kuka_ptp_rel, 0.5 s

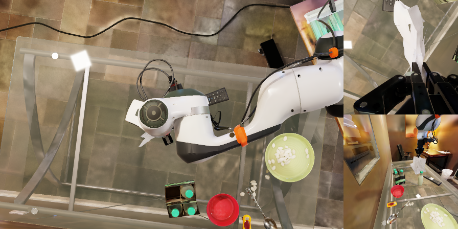R joints 9 45 -24 -60 21 101 -14, 754 -41 254, 0 8 -100, -5 100 8, 9. Camera 728 -5 1508, -1 -5 -100, -93 37 -1

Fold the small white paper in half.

PTP_REL {A1 -4.41, A2 1.20, A3 2.61, A4 -2.52, A5 4.48, A6 2.41, A7 -4.64}
GRIP(0.4)
